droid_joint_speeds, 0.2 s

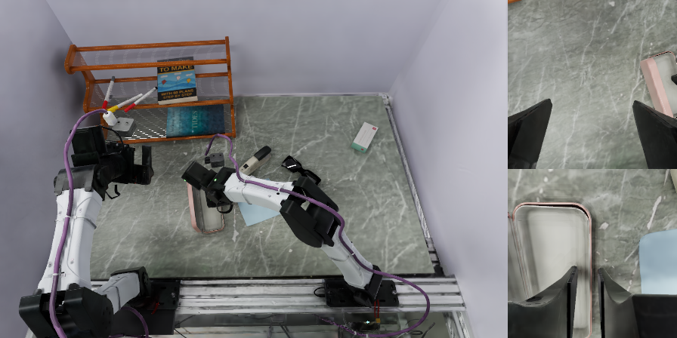R joints 59 132 102 -39 20 44, 292 106 24, 48 11 -87, 20 -98 -1, 19. L joints 9 65 62 -44 12 13, 297 319 216, 69 -12 -71, -17 -99 0, 91. Camera -135 4 952, 50 -1 -86, -1 -100 1

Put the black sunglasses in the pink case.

[-0.01, -0.02, 0.01, -0.03, -0.01, -0.01, 0.78, 0.00, 0.00, 0.00, 0.00, 0.00, 0.00, 0.00]
